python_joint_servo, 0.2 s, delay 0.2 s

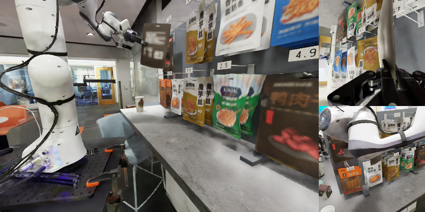R joints 29 -2 44 -97 -57 76 104, 363 378 535, 69 -53 -49, 61 80 -2, 7. Camera 316 -531 291, 13 97 -19, 99 -14 -3
arm.servo_j([0.505, -0.027, 0.761, -1.696, -0.993, 1.320, 1.809])
arm.gripper.move(0.007)

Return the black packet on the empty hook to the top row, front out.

arm.servo_j([0.504, -0.196, 0.654, -1.703, -0.644, 1.556, 1.542])
